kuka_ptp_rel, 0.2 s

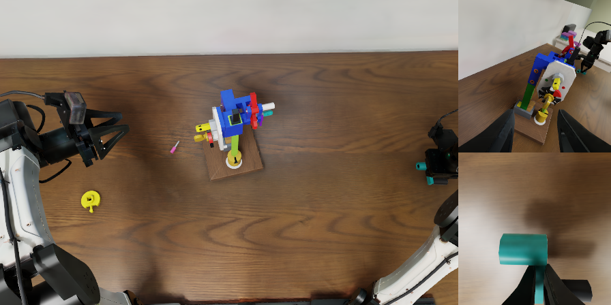R joints -37 128 99 -60 -2 -34, 340 -508 39, 1 1 -100, -5 -100 -1, 7. L joints 25 98 87 -69 79 64, 368 246 314, 47 -86 -19, -83 -50 25, 35. Camera 50 42 932, 38 -1 -93, -3 -100 0

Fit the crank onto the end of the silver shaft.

R: PTP_REL {A1 6.02, A2 -8.15, A3 -6.73, A4 4.25, A5 0.90, A6 4.01}
R: GRIP(0.0)
L: GRIP(35.4)
